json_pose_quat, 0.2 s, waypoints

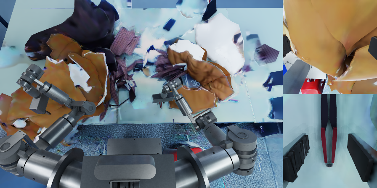R 444 -227 25, 0 0 -100, 12 -99 0, 46. L 343 526 310, -8 0 -100, 99 -7 -8, 96. Camera 9 -36 1399, 35 -2 -94, -2 -100 1
{"right": {"position": [0.444, -0.227, 0.025], "rotation": [0.000, -0.998, -0.061, 0.002], "gripper": 0.046}, "left": {"position": [0.343, 0.526, 0.310], "rotation": [0.027, -0.732, -0.680, 0.031], "gripper": 0.096}}

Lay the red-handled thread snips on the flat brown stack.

{"right": {"position": [0.443, -0.227, 0.022]}}
